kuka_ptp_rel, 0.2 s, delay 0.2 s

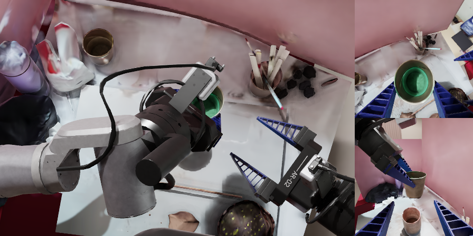R joints -1 -43 23 -95 36 -43 -27, 346 -88 262, 48 88 0, 88 -48 -1, 76. L joints -44 35 -50 -126 22 82 43, 390 -4 270, 57 -35 -74, -51 -86 0, 61. Camera 127 0 1230, 24 4 -97, 15 -99 0

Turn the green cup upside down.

R: PTP_REL {A1 -0.49, A2 0.24, A3 0.36, A4 -0.02, A5 0.24, A6 0.53, A7 0.26}
R: GRIP(76.1)
L: PTP_REL {A1 -0.43, A2 0.01, A3 0.10, A4 -0.57, A5 0.71, A6 0.30, A7 0.60}
L: GRIP(58.9)
